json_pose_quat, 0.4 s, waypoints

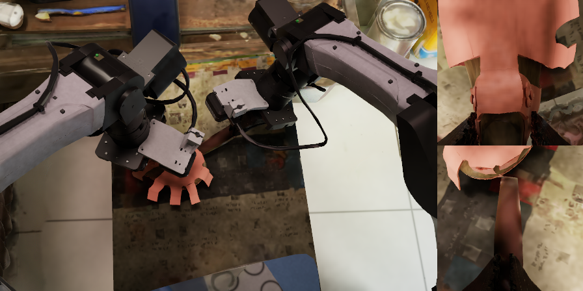R 296 -14 51, -31 53 -79, 88 47 -3, 9. L 249 137 90, 0 0 -100, -93 37 0, 39. Camera 0 -3 860, 31 2 -95, 0 -100 -2
{"right": {"position": [0.296, -0.014, 0.051], "rotation": [0.284, -0.489, -0.810, -0.155], "gripper": 0.009}, "left": {"position": [0.249, 0.137, 0.090], "rotation": [0.002, -0.561, 0.828, 0.001], "gripper": 0.039}}

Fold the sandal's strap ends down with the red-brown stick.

{"right": {"position": [0.305, -0.016, 0.054], "rotation": [0.283, -0.493, -0.805, -0.170], "gripper": 0.000}, "left": {"position": [0.246, 0.138, 0.088], "rotation": [-0.001, -0.553, 0.833, 0.008], "gripper": 0.000}}
